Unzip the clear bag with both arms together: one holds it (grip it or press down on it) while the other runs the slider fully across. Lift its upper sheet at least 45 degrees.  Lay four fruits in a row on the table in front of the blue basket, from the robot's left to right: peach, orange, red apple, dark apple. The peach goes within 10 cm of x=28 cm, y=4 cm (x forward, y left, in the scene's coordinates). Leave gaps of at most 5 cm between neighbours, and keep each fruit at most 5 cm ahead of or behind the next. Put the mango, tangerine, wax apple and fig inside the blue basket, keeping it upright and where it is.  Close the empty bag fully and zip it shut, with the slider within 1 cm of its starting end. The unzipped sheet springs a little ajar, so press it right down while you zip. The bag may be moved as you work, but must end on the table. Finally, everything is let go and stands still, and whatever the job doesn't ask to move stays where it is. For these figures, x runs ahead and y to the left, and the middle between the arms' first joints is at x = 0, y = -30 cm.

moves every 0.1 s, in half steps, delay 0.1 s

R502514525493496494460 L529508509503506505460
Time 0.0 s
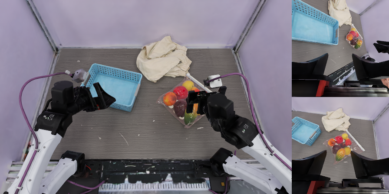C559 R556673354486536592599499515089 L460676356551547572580444479090

R506528551486490490460 L555514520506510508460
R507538572479486486460 L578520528512514511460
R497534580479478486478 L583518539516512512460
R482516580484470490483 L579510548520510509460
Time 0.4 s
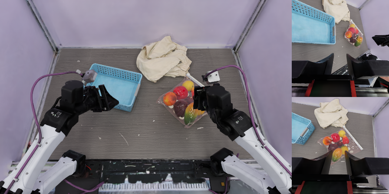C559 R560683362491552585599493514036 L471682356555551566581449471032

R482502582490468491494 L578498550525508508468
R485492585494470492500 L580490553527508507489
R489496586492472490500 L584490550527510507500
R491502586490472489500 L586486552527512507500
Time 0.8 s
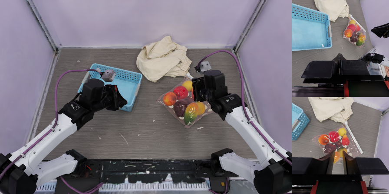C559 R560688372487562577596490524030 L481687360556553563582455465000

R493508585491474487500 L589476555530514505500
R498510584489474487500 L593466556534516502500
R499514580487476486500 L596462555535516500500
R501516579485476486500 L596466553534516502500
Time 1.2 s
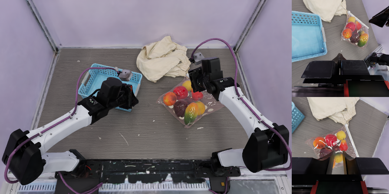C559 R561693387484571568592486536030 L495693365558554561581463455000

R504520575483478484500 L598468553533516502500
R505524569482478483500 L598470553531518501500
R508526568480478483500 L599472551531518501500
R510528566478478482500 L599474549530518503500
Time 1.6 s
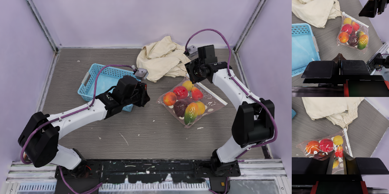C559 R561697400485579559587483546030 L509696370561553559579471445000

R513528565478478482500 L600474547530518503500
R513532563475478484500 L600476545528520503500
R516534560473480483500 L600478545528520503500
R515536557473480483500 L598478545528520505500
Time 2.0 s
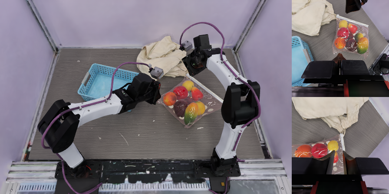C559 R563703413487586549581481555030 L522699376563553557574479436000

R511544548471480483500 L601480542528520505500
R505554536470480480500 L600482539526520504500
R504554526470482480500 L592484537524518504500
R506542510475486484500 L569482529520514503500
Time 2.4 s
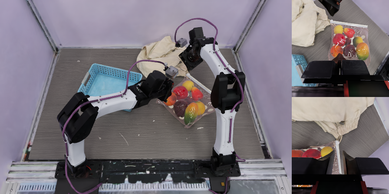C559 R563710425489592538575482563030 L536702381566552554569488428000

R508522492483490487500 L558484525520512503500
R509502480488494491500 L549486520518512502500
R506488485495496495500 L547488520516512502500
R504484493 L543492519514510501500
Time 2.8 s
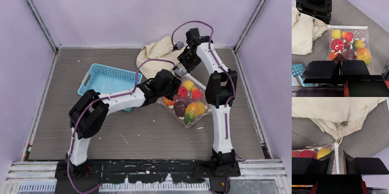C559 R564715424492595531573484567030 L542703384567551554566493425000

R503486497 L537490515512510501500
R503486497 L536486513513508499500
R502486499 L534482511513508499500
R500486500 L535482509511508499500
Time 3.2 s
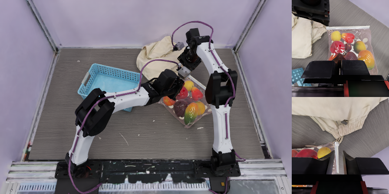C559 R564715424493595530572484568030 L545706386567552553564497423000

R500488500 L535484509511508499500
R498492500 L533484510511508499500
R498494500 L525482506509508498500
R498494500 L522480503509506498500
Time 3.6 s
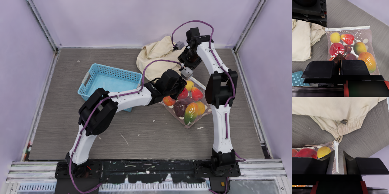C559 R564714424493595530572484568030 L547707387567551553562499422000

R498494500 L518476502507506496500
R498494500 L518474502507504496500
R498494500 L518474502507504496500
R498494500 L518474502507504496500
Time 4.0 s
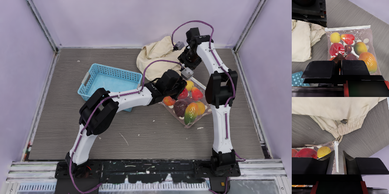C559 R564714424493595530572484568030 L548707387568551553562500422000

R498494500 L516478502505504495500
R498496500 L512484501
R498496500 L506494501
R498496500
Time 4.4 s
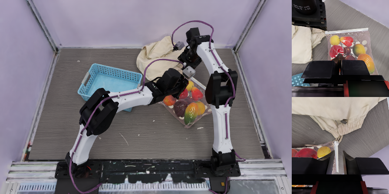C559 R564714424493595530572484568030 L549704387569549553561501421000

R498496500
R498496500
hold
hold
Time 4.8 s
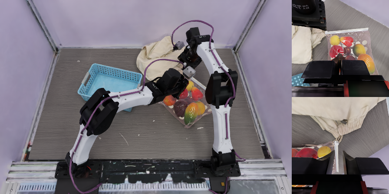C559 R564713424493595531571483568030 L549705387569549553561501421000

hold
hold
hold
hold
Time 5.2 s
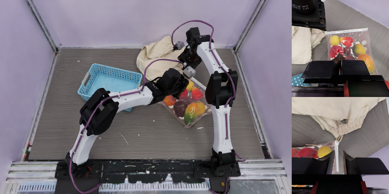C559 R564713423493595530571484568030 L550704387569549553560500420000

hold
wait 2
R498522501498498500470 L508506492
R498540501498498500470 L516512485
R496550501498496500482 L521516483
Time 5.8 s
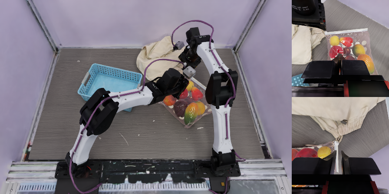C559 R564715424493595530571484568000 L550704387570548553560500420000

R496548501 L516524485
R496536507 L508528494
R497520512 L500520502
R498514510 L495522505
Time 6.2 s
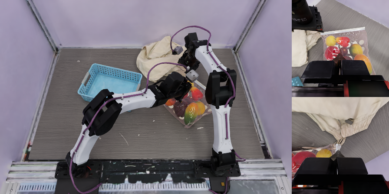C559 R564722423493596529571484569000 L554707384571548551558500419000

R498514508 L491526502500494502500
R499514504 L490530500499494504500
R500512502 L488536499497494503500
R500514502 L486542499497494505500
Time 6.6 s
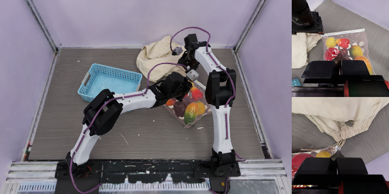C559 R564723423493595530571484569000 L555706385572546552558501419000

R499516504 L484544496496494507500
R499518504 L483544496496494507500
R500520502 L483538496496494507500
R500522502 L483534494496494507500
